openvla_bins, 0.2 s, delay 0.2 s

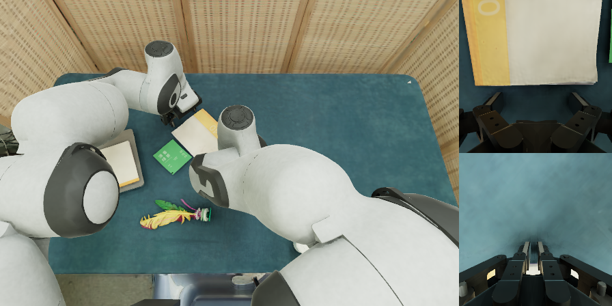R 7 37 880, -3 35 94, -74 62 -25, 10. L -166 -130 961, 2 39 92, -74 62 -25, 85. Camera 851, 1 -37 -93

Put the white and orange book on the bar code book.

126 125 127 132 126 130 30 130 129 125 126 130 127 255
